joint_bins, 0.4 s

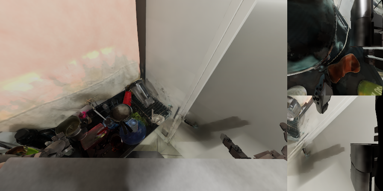R joints 77 -82 27 60 -104 -145 -14, 184 -449 448, 93 0 -37, 0 100 2, 162, tips -100 4 163, -213 -171 119, -193 -198 119, -52 -80 42, -35 -101 42. L joints -98 -73 -107 25 69 -71 60, 97 712 40, -11 -23 -97, -88 48 -1, 139, tips -108 18 158, -183 168 132, -161 191 134, -46 83 41, -29 103 40. Torso joints 149. Base. Camera 36 1 922, 66 1 -76, 1 -100 -1

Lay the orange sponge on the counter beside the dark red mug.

128 130 127 133 125 128 123 255 128 128 128 128 128 128 128 128 128 128 128 128 128 128 128 128 128 127 128 129 128 128 209 128 128 128 128 128 128 128 128 128 128 128 128 128 128 128 124 128 128 128
